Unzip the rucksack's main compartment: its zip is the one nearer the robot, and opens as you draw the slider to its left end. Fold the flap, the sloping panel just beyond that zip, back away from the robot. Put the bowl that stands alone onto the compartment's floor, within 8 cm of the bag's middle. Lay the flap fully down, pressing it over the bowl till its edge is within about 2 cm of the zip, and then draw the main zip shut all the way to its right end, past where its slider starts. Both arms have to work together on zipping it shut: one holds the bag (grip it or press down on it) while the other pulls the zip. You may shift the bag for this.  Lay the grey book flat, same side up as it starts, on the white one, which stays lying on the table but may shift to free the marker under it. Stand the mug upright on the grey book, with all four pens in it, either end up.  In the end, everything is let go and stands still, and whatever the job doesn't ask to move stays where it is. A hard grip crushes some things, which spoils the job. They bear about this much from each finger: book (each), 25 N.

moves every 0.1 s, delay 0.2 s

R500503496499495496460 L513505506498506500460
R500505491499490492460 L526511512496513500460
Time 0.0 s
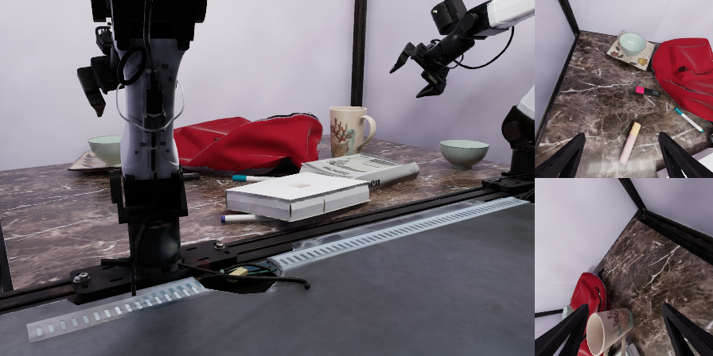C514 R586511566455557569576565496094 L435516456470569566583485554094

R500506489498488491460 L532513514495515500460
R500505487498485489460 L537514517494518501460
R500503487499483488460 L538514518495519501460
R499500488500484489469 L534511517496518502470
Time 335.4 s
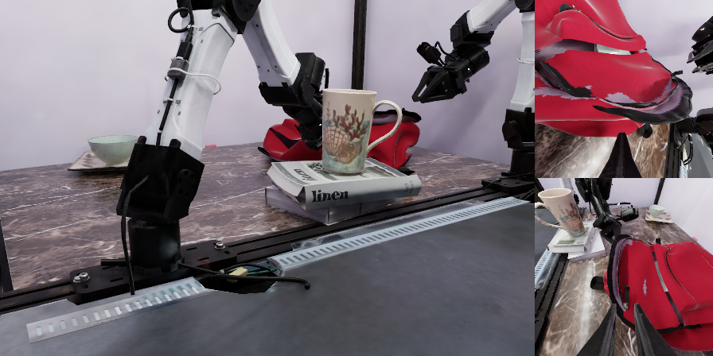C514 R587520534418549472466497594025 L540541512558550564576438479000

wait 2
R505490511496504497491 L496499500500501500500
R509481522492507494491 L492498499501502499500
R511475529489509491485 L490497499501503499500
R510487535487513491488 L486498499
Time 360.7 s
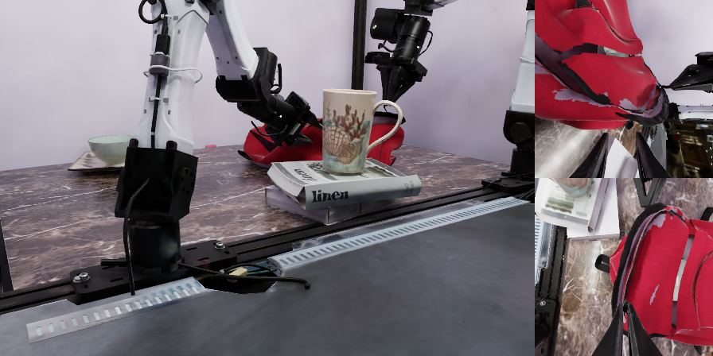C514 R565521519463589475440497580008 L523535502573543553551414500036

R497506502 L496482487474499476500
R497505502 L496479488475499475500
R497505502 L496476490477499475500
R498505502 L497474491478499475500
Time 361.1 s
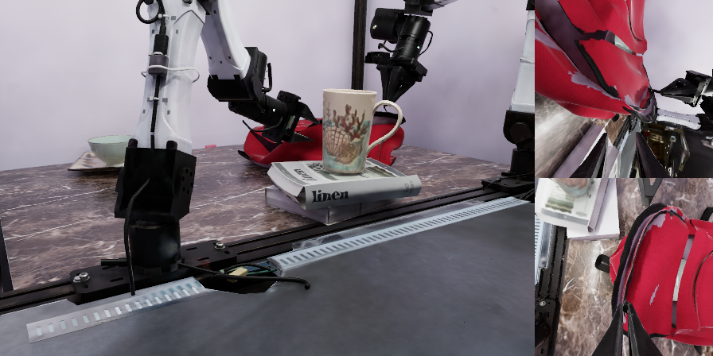C514 R565521519463589475440497580008 L522532501579539547534408519036

R497505502 L496475491479499476500
R497505502 L496476490479499477500
R497505502 L493482491481498479500
R497505502 L491488491482497482500
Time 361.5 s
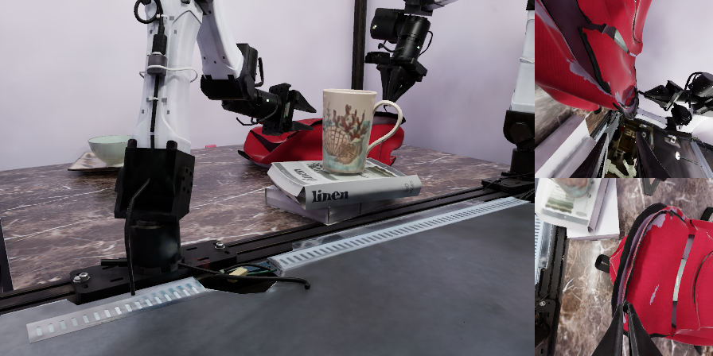C514 R565521519463589475440497580008 L521525502585526545509408537036

R497505502 L498497492485497488500
R498505502 L505503493488498493500
R498505502 L508506493491500496500
R497505502 L509510494493500499500
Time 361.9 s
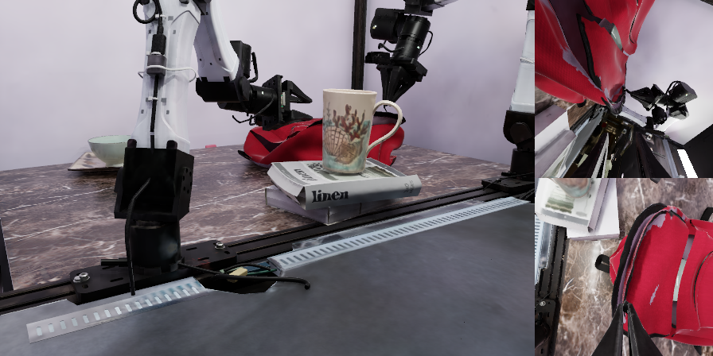C514 R565521519463589475440497580008 L520521502586520547496411545036

R497505502 L511512494494501500500
R498505502 L512514495495501501500
R498505502 L511515496495502502500
R498505502 L511516497495502502500
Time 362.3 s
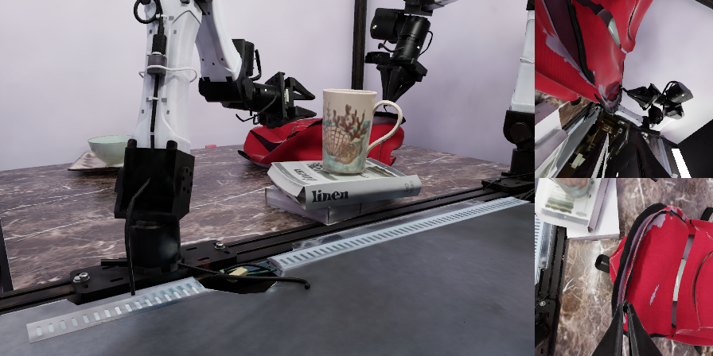C514 R565521519463589475440497580008 L523520502587518546494411546036

R497505502 L511516498495502502500
R497505502 L508517497495501502500
R497505502 L505517496494501502500
R498505502 L502516497494500502500
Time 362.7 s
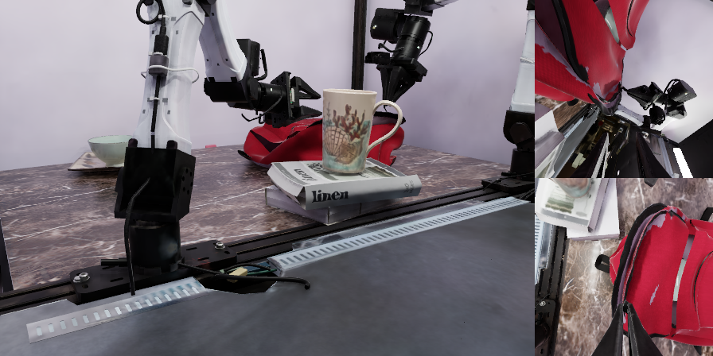C514 R565521519463589475440497580008 L526520502587518545495411545036

R498505502 L502515497494501502500
R497505502 L502515496494501502500
R498505502 L502516496494501502500
R498505502 L501516495494501502500
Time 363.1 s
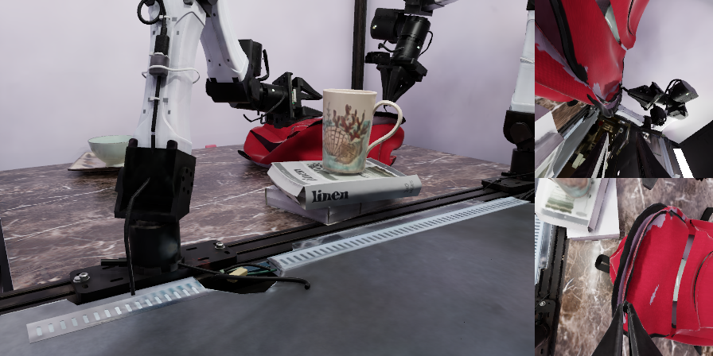C514 R565521519462589475440497580008 L526520503587518546495411545036

R497505502 L501514495495501502500
R498505502 L500510496496501502500
R498505502 L500506497
R498505502 L500504497
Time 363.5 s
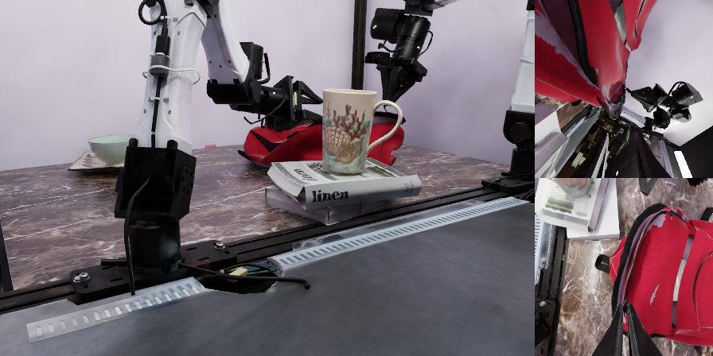C514 R565521519462589475440497580008 L526523502587522544496413550036

R498505502 L500502498
R498505502
R498505502
R498505502
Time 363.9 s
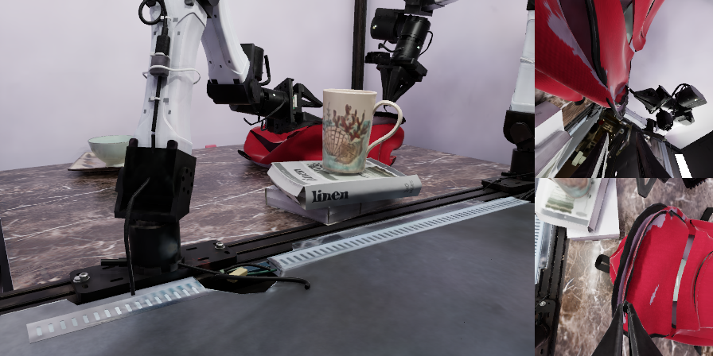C514 R565521519462589475440497580008 L526524502587523544497414550036

R498505502 L507502502
R498505502 L512504504
R498505502 L514505505
R498505502 L514501509
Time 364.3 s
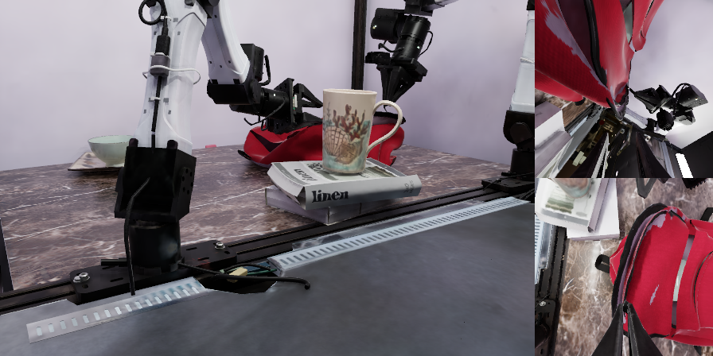C514 R565521519462589475440497580008 L527525501587523543498414551036

R498505502 L510494512503497499500
R498505502 L508491513504497498500
R498505502 L507491512504497498500
R498505502 L507491513503497498500
